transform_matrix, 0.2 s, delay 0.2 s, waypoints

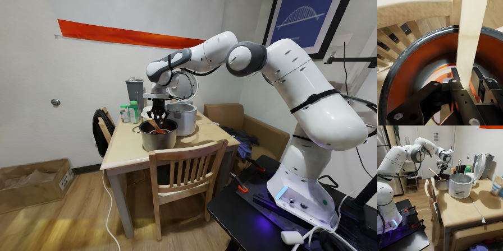R 628 267 161, -35 27 -90, 66 75 -3, 23. Camera 16 574 481, 67 -61 -42, -65 -76 5
matrix: -0.670 0.655 -0.348 0.628 0.598 0.755 0.269 0.267 0.439 -0.028 -0.898 0.161; gripper: 0.023

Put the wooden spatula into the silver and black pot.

matrix: -0.693 0.641 -0.330 0.627 0.578 0.768 0.276 0.266 0.431 0.001 -0.903 0.120; gripper: 0.000
